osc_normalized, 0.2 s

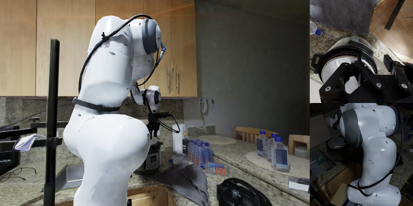R 433 379 279, 1 4 -100, -95 -30 -2, 54. Camera -81 -309 480, 61 79 4, 79 -61 -2

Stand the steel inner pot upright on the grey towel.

[-0.091, 0.200, -0.013, -0.001, -0.001, 0.283, -0.29]
